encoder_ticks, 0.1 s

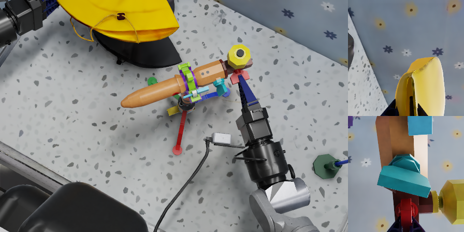R joints -61 -72 87 -103 97 39 -8, 504 -102 312, 66 75 1, 1 -2 100, 9. L joints 1 50 19 -101 95 38 46, 495 376 285, 90 -33 -29, 27 -11 96, 11. Camera 191 -101 1317, 16 9 -98, 48 -87 0
1349,1227,3040,873,3147,2486,1960,9,2064,2614,2265,903,3132,2475,2566,11

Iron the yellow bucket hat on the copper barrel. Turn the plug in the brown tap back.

1349,1227,3040,873,3147,2486,1960,0,2044,2678,2318,878,3170,2567,2525,0
